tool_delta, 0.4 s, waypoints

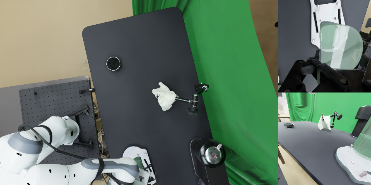R -21 1137 -393, -3 100 1, -94 -2 -35, 78. Camera 1379, 0 100 4, 100 0 0

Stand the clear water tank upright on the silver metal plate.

R509497517503502498460
